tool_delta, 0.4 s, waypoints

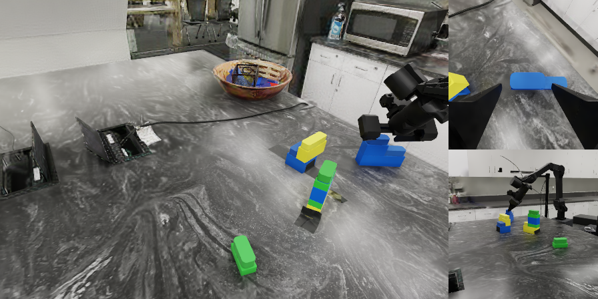R 459 394 632, 1 83 56, 100 -1 -1, 86. Camera 494, 2 58 82, 100 -4 0

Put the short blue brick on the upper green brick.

R497500521500500500499
